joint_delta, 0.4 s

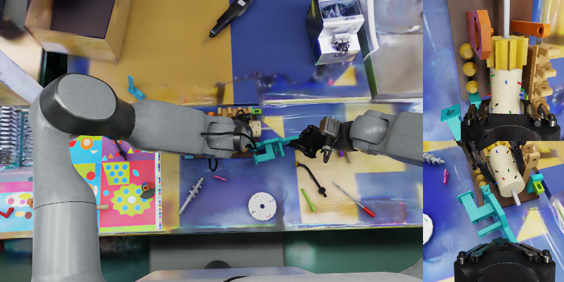R joints 40 39 -128 96 64 1 -17, 407 -218 63, 12 45 -88, 97 -26 0, 0. L joints 155 82 -75 -89 110 -26 11, 459 -106 77, 32 -33 -89, 94 0 34, 50. Camera 136 23 1135, 26 -1 -96, -3 -100 0

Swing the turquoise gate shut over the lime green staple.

L512505505513504505500458
